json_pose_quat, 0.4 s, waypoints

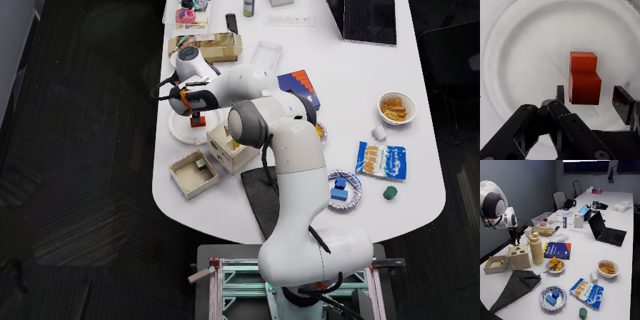R 643 330 67, 0 0 -100, -99 -14 0, 53. Camera -234 173 1378, 46 -1 -89, 0 -100 1
{"arm": {"position": [0.643, 0.330, 0.067], "rotation": [0.002, -0.756, 0.654, 0.000], "gripper": 0.053}}

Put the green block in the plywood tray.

{"arm": {"position": [0.595, 0.299, 0.176], "rotation": [-0.011, -0.723, 0.691, 0.004]}}
